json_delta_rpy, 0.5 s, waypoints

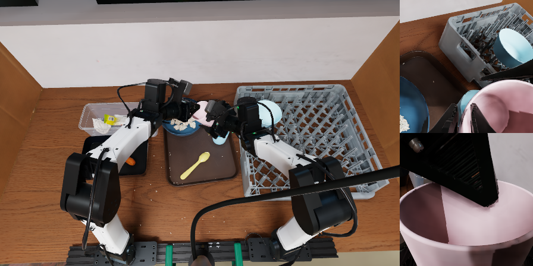R 432 -32 194, 57 73 -39, 82 -48 31, 81. L 459 7 220, 46 -76 -47, -64 -64 41, 10. Camera -13 2 849, 50 -1 -87, -3 -100 -1

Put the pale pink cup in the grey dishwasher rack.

{"right": {"position": {"x": -0.9, "y": -0.6, "z": -2.2}, "rotation": {"roll": -0.1, "pitch": 0.0, "yaw": 0.0}, "grip": 0.61}, "left": {"rotation": {"roll": -0.1, "pitch": 0.1, "yaw": 0.2}, "grip": 0.00}}
